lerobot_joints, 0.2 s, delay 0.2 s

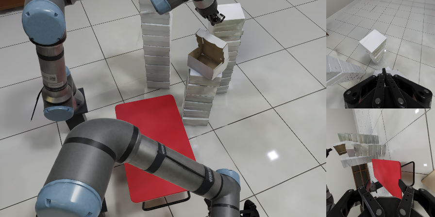R joints -119 -115 -100 -97 140 -40, 443 -409 148, 0 88 -48, -15 -48 -87, 88. L joints -95 -101 -78 -64 107 -30, 671 135 414, 46 26 -85, 48 -88 0, 0. Camera 189 -703 1088, 18 57 -80, 95 -31 0
{"right_j1.pos": -118.8, "right_j2.pos": -114.7, "right_j3.pos": -99.5, "right_j4.pos": -97.0, "right_j5.pos": 140.4, "right_j6.pos": -40.5, "right_grip.pos": 100, "left_j1.pos": -95.3, "left_j2.pos": -101.1, "left_j3.pos": -78.4, "left_j4.pos": -63.5, "left_j5.pos": 107.4, "left_j6.pos": -30.3, "left_grip.pos": 0}

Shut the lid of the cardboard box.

{"right_j1.pos": -118.8, "right_j2.pos": -114.7, "right_j3.pos": -99.5, "right_j4.pos": -97.0, "right_j5.pos": 140.4, "right_j6.pos": -40.5, "right_grip.pos": 100, "left_j1.pos": -94.5, "left_j2.pos": -103.3, "left_j3.pos": -79.1, "left_j4.pos": -60.3, "left_j5.pos": 107.0, "left_j6.pos": -29.5, "left_grip.pos": 0}
